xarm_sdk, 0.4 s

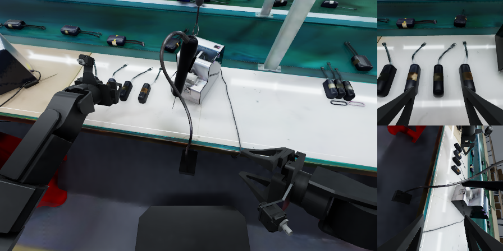R 324 -97 190, 56 68 -47, 63 2 78, 53. L 619 286 112, 85 -15 -50, -18 -98 0, 66. Base. Camera 221 25 533, 50 0 -87, 0 -100 0
right.set_servo_cartesian([324.4, -96.6, 190.0, 121.2, -24.7, 126.2])
right.set_gripper_position(453)
left.set_servo_cartesian([619.0, 286.0, 112.4, -179.9, -59.9, -10.4])
left.set_gripper_position(563)
base.move(0.0, 0.0, 0.0)

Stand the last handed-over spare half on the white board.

right.set_servo_cartesian([324.5, -96.7, 190.1, 121.2, -24.7, 126.2])
right.set_gripper_position(459)
left.set_servo_cartesian([618.9, 288.7, 113.7, -179.6, -60.0, -10.5])
left.set_gripper_position(572)
